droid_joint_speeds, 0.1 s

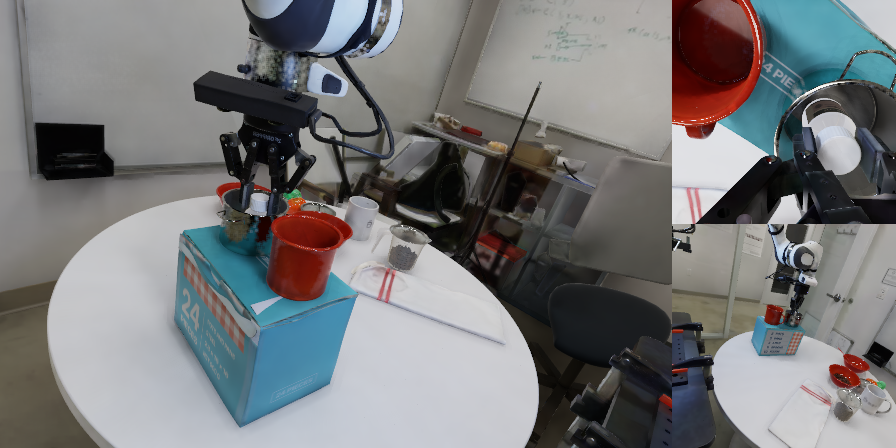R joints 26 41 -15 -95 12 133 67, 663 159 229, -1 -1 -100, 86 51 -1, 34. Camera 247 500 464, 57 -72 -41, -69 -68 23

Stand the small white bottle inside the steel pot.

[0.00, 0.00, 0.00, 0.00, 0.00, 0.00, 0.00, 1.00]
